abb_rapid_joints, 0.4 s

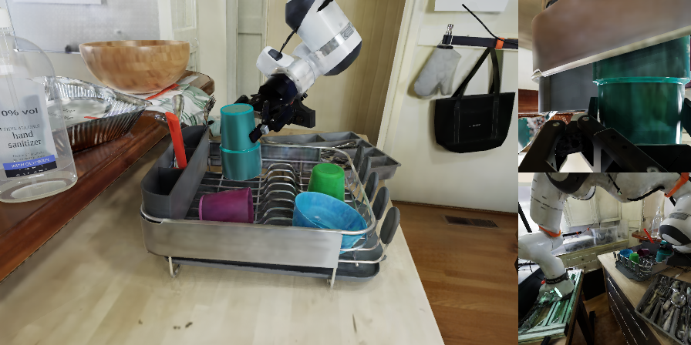R joints -16 35 1 -95 69 111 -122, 715 22 157, 28 83 -48, -93 35 5, 73. Camera 422 630 405, 33 -83 -44, -92 -39 4
MoveAbsJ [-15.8,34.8,0.9,-94.7,68.9,111.0,-122.0], vmax, fine, tool0;
g_MoveTo 72.5;

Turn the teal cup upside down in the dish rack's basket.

MoveAbsJ [-16.4,36.0,1.9,-93.5,70.5,110.4,-125.5], vmax, fine, tool0;
g_MoveTo 32.9;
